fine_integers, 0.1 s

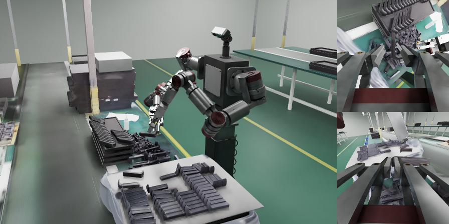R 462 177 201, 31 90 -32, 93 -35 -8, 7. L 504 213 243, 24 -50 -83, -52 -79 32, 40. Camera 930 1680 888, -32 -88 -34, -94 34 0
46233,17725,20115,-17489,-11467,-11910,701,50371,21333,24286,25631,-6546,5156,3982

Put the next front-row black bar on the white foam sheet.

46221,17727,20133,-17489,-11467,-11910,0,50681,20302,22705,25578,-6533,5304,4178
